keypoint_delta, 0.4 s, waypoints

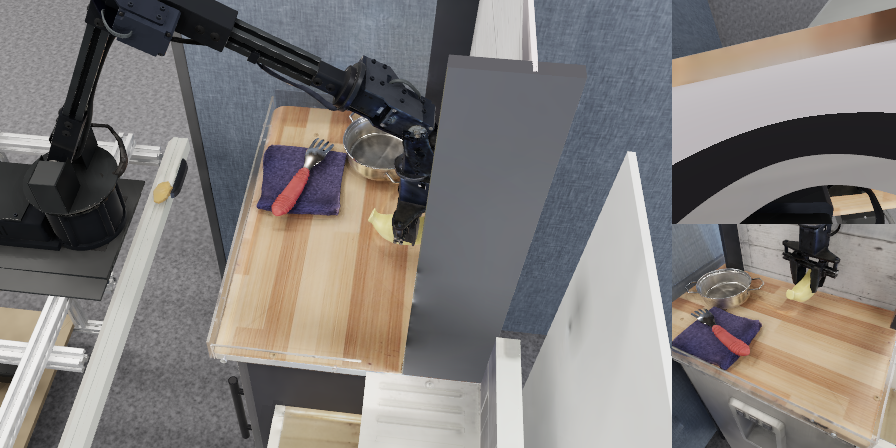R 81 657 524, 3 100 0, -32 1 -95, 26. Camera 711, 0 78 62, 100 0 0

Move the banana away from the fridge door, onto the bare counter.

R503516506488500476505500526
